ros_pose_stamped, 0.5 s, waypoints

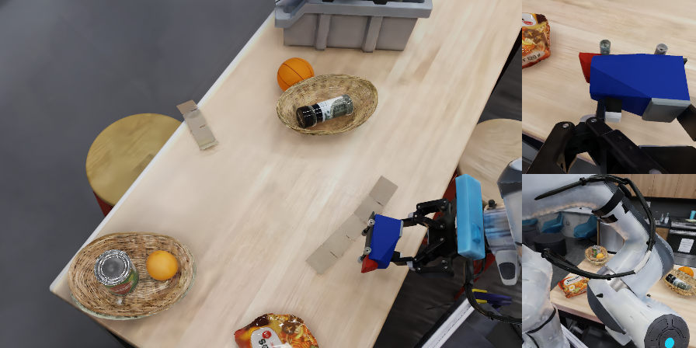R 241 -172 95, 64 48 -60, 60 -80 0, 73. Camera 148 269 997, 36 -35 -87, -70 -72 0
pose: {position: {x: 0.2412, y: -0.1720, z: 0.0953}, orientation: {x: -0.848, y: -0.282, z: -0.426, w: 0.142}}
gripper: {position: 0.0734}

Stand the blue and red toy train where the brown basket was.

pose: {position: {x: 0.2739, y: -0.1589, z: 0.1095}, orientation: {x: -0.838, y: -0.420, z: -0.309, w: 0.161}}
gripper: {position: 0.0335}
